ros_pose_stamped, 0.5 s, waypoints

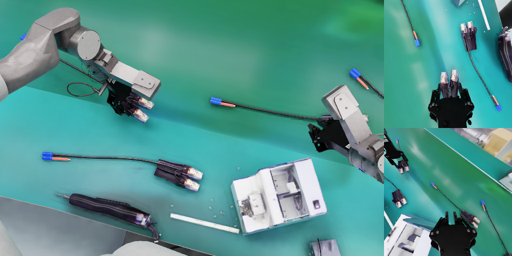R 445 -209 183, 48 44 -75, 74 -67 8, 15. L 434 220 76, -10 -33 -94, -96 27 0, 54. Camera 108 -16 1061, 29 7 -95, 25 -97 0
right_pose: {position: {x: 0.4452, y: -0.2090, z: 0.1832}, orientation: {x: -0.851, y: -0.390, z: -0.334, w: 0.108}}
right_gripper: {position: 0.0147}
left_pose: {position: {x: 0.4345, y: 0.2198, z: 0.0757}, orientation: {x: 0.594, y: -0.785, z: 0.103, w: 0.140}}
left_gripper: {position: 0.0543}

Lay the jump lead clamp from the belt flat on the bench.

right_pose: {position: {x: 0.4169, y: -0.1472, z: 0.1837}, orientation: {x: -0.816, y: -0.494, z: -0.274, w: 0.121}}
right_gripper: {position: 0.0136}
left_pose: {position: {x: 0.4046, y: 0.2520, z: 0.0767}, orientation: {x: 0.660, y: -0.731, z: 0.114, w: 0.130}}
left_gripper: {position: 0.0362}
